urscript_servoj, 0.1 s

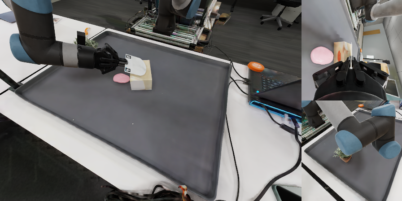R joints -199 -35 55 -43 -67 106, 594 39 105, -67 64 -37, -19 33 92, 3. Camera 921 311 408, -55 -24 -80, -43 90 3
servoj([-3.4735, -0.6095, 0.9548, -0.7579, -1.1697, 1.8432])
rq_move(246)

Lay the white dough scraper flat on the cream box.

servoj([-3.4752, -0.5881, 0.9543, -0.7673, -1.1695, 1.8378])
rq_move(201)
